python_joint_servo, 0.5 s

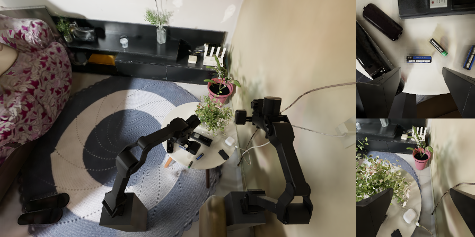R joints 0 70 74 -44 1 1, 353 -313 271, 76 -1 -65, -2 -100 0, 86. L joints -48 119 96 -58 -2 -14, 296 -4 59, 14 -9 -99, -55 -83 0, 61. Camera -139 42 959, 56 -2 -83, -1 -100 2
right.servo_j([0.002, 1.219, 1.284, -0.767, 0.016, 0.012])
right.gripper.move(0.086)
left.servo_j([-0.830, 2.075, 1.674, -1.014, -0.041, -0.240])
left.gripper.move(0.061)

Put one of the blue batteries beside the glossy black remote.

left.servo_j([-0.816, 2.143, 1.602, -0.873, -0.036, -0.210])
